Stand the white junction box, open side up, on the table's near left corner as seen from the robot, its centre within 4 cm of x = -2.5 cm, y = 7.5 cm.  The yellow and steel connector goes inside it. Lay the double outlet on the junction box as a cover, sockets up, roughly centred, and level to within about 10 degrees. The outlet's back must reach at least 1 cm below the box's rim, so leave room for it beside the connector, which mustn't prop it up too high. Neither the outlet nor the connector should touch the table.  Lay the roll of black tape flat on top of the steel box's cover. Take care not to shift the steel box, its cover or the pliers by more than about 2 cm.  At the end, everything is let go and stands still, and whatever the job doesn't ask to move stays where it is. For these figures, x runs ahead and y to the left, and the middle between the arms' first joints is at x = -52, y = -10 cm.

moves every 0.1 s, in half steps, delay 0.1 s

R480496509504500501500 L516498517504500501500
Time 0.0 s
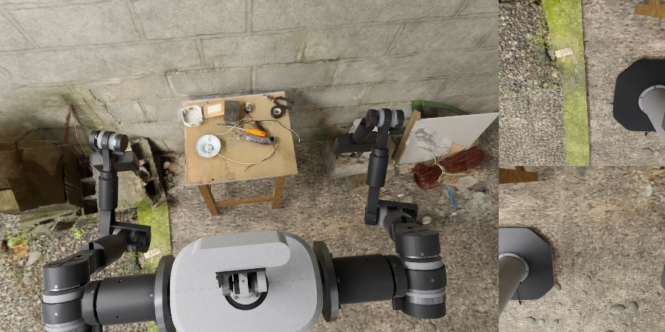C568 R593806385500600500600500509080e606786319 L375806368497600498600503509080e380787303

R455490517510498504500 L529496533508498501500
R424484531515498504500 L551492559514498502493
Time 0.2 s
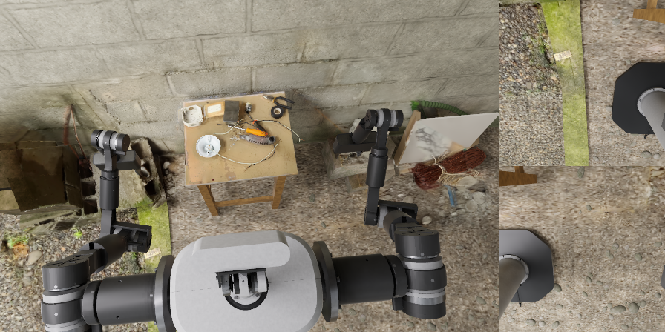C568 R591806386500600502600500509080e605787320 L377806370497600500599503510080e381787303

R402480541519500505500 L569490578520498501493
R385476547523498508495 L580488586522498501491
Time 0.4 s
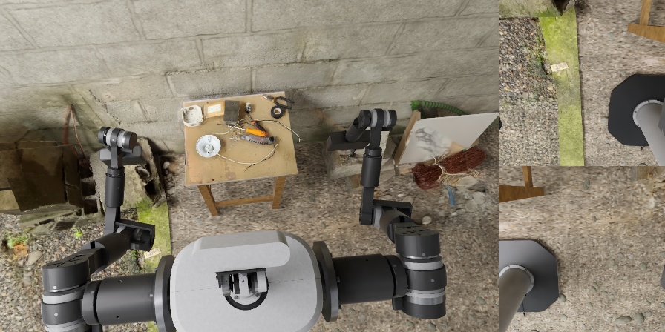C568 R584804390499600508600501508080e600787320 L383805377496600506599503511076e384786305

R381474548523498508495e442494509 L583488590522496501493
R379474548523498508495e446490508 L587488591522498501491
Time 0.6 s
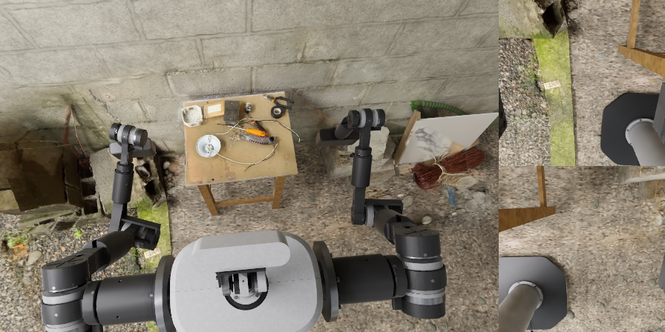C568 R573802395497599517600502507077e594786321 L391804387495599515599503513070e389785308

R381474548523498506500 L585488590522498503493
R379474546523498506495 L585488590522498503491
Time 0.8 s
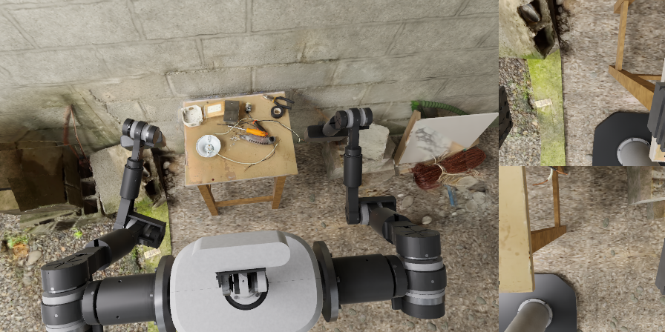C568 R562800401495597526600504507075e589786321 L400803397494597524599503514065e394783311

R377474545523498506500 L585488590522498503493
R379474546523498508500 L585488590522498501491e510472536
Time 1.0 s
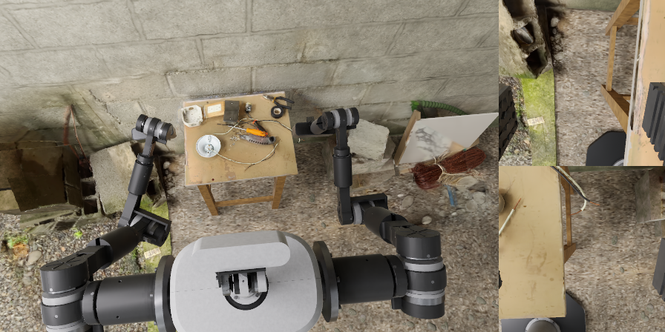C568 R550798407494594534600504506072e582785321 L409802407493594532599502516060e398780314

R377472545523498508500 L585488590522498501493e502466539
R379472546523500506495 L575488591521496505491
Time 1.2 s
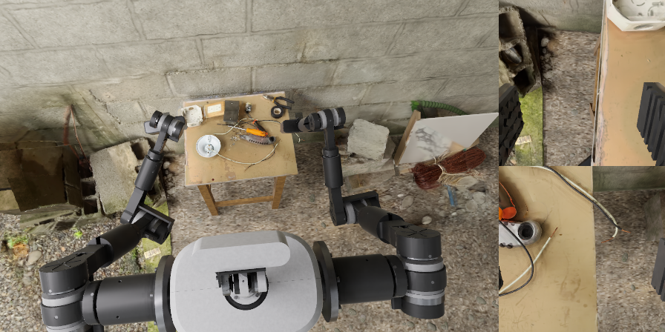C568 R536796413491589544600507506071e574783321 L421800419493590542599500517054e401777318

R378472543523498506495e458480510 L579488591521496505493
R378472543523498506495e466478513 L578492583522498503492e518458539
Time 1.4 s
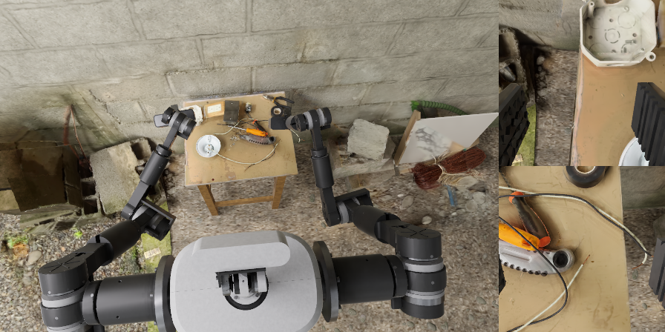C568 R524794419490585552599509506067e569781322 L429799429490586549598500519048e403773322

R383472546526498504500 L569498576520498503493e508456542
R384474542523498506500 L538514555512498504495
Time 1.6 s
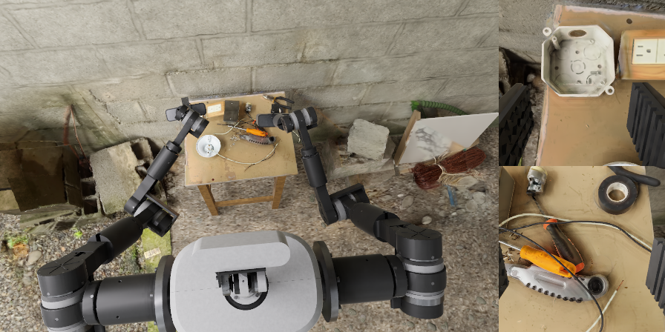C568 R516792423489581558599509506065e566780322 L436799435490583555598499519044e405770325

R389476539521498505500 L521524534506500503500
R412482533515498504500e482470525 L505534519e484488512
